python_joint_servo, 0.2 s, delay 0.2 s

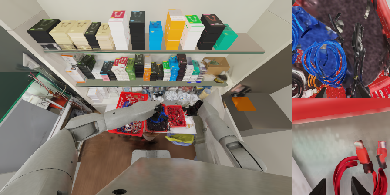R joints -12 -28 19 59 45 0 70, 503 -361 19, -7 19 -98, 100 -6 -8, 26. L joints 40 30 -80 -96 -35 36 77, 407 -4 166, -6 0 -100, -87 49 5, 30. Torso joints -103. Base. Head 0 60. Camera 157 61 934, 51 1 -86, 2 -100 0
right.servo_j([-0.215, -0.496, 0.337, 1.033, 0.783, 0.002, 1.227])
right.gripper.move(0.026)
left.servo_j([0.690, 0.515, -1.397, -1.667, -0.608, 0.635, 1.352])
left.gripper.move(0.030)
torso.move(-0.103)
base.move(0.000, 0.000, 0.000)
head.move(0.000, 1.055)

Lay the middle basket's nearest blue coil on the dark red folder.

right.servo_j([-0.215, -0.495, 0.337, 1.033, 0.783, 0.005, 1.222])
right.gripper.move(0.028)
left.servo_j([0.680, 0.515, -1.401, -1.653, -0.608, 0.631, 1.347])
left.gripper.move(0.031)
head.move(0.000, 1.057)
